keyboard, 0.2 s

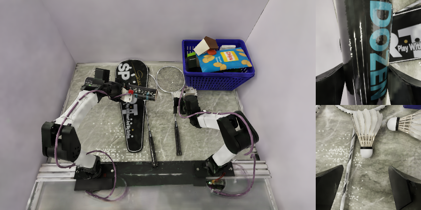R 162 901 544, -19 54 82, 98 8 17, 83. L -168 759 558, 61 65 45, -16 66 -74, 65. Camera 949, 2 85 52, 100 -2 0

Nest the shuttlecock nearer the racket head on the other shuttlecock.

R> d1 L> x41
